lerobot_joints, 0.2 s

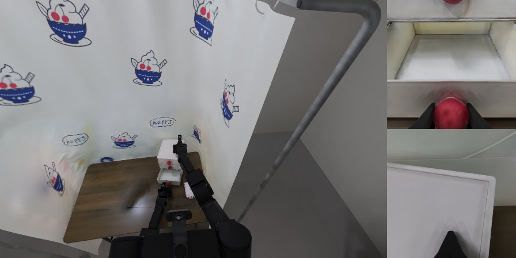R joints -55 -13 20 -38 -16 -20 43, 712 20 238, 74 15 -65, 8 -99 -13, 0. L joints 5 -2 -13 74 3 0 -9, 497 122 46, 92 -18 -34, -19 -98 0, 28. Camera -95 -44 1276, 69 -5 -72, -8 -100 -1
{"right_j1.pos": -55.3, "right_j2.pos": -13.5, "right_j3.pos": 20.5, "right_j4.pos": -38.4, "right_j5.pos": -16.3, "right_j6.pos": -19.5, "right_j7.pos": 42.9, "right_grip.pos": 0, "left_j1.pos": 5.4, "left_j2.pos": -2.1, "left_j3.pos": -12.7, "left_j4.pos": 73.8, "left_j5.pos": 3.4, "left_j6.pos": 0.2, "left_j7.pos": -8.7, "left_grip.pos": 28}

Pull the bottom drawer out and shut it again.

{"right_j1.pos": -54.9, "right_j2.pos": -13.7, "right_j3.pos": 20.6, "right_j4.pos": -37.9, "right_j5.pos": -16.5, "right_j6.pos": -19.2, "right_j7.pos": 43.4, "right_grip.pos": 0, "left_j1.pos": 3.8, "left_j2.pos": -2.7, "left_j3.pos": -12.7, "left_j4.pos": 75.6, "left_j5.pos": 3.5, "left_j6.pos": -0.1, "left_j7.pos": -8.8, "left_grip.pos": 20}
